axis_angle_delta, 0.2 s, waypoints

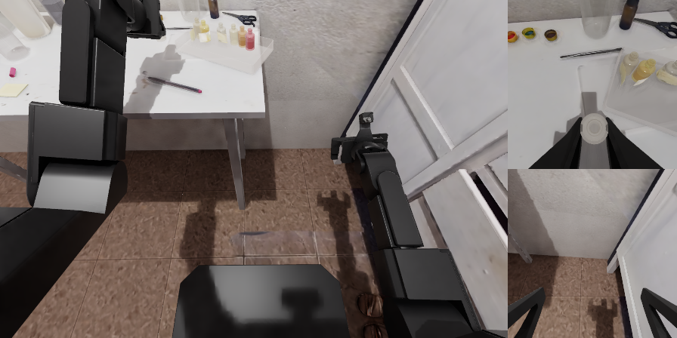R 614 -281 -178, 85 -10 -51, -2 -99 16, 99. L 755 250 68, 74 -10 -66, -12 -99 1, 24. Base. Camera 217 22 321, 51 0 -86, -1 -100 0

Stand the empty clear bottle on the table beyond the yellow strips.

right position: -0.1 0.0 -0.1; rotation: 0.02 0.95 -0.32 0.1
left position: -1.1 4.2 -0.3; rotation: 0.58 0.03 0.81 2.2; gripper: 1.0
base: 0.0 0.0 0.1
